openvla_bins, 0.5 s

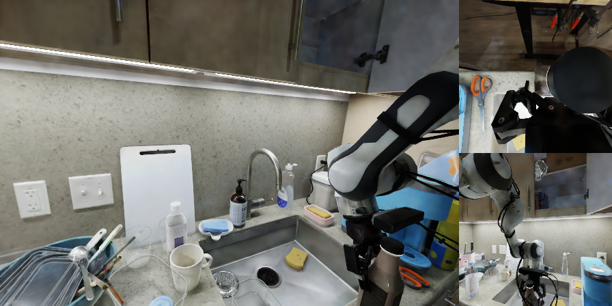R 363 321 447, 15 97 -18, -91 7 -42, 88. Camera 488, 4 -98 -21

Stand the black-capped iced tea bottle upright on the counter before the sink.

128 126 128 128 128 128 255
